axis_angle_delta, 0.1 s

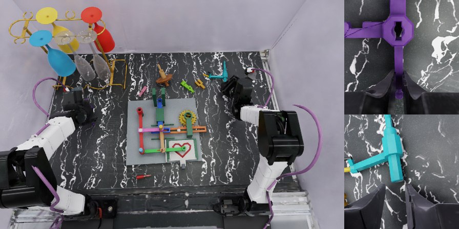R 552 -299 25, 89 -4 -45, -25 -86 -44, 29. L 381 352 31, 48 19 -86, 36 -93 0, 10. Camera 73 -3 839, 37 -2 -93, -2 -100 1

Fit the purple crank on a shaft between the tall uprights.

right position: -0.1 -0.2 0.1; rotation: -0.45 0.19 0.87 5.2; gripper: 2.9
left position: -4.0 0.2 0.5; rotation: 0.11 0.00 -0.99 12.4; gripper: 0.0
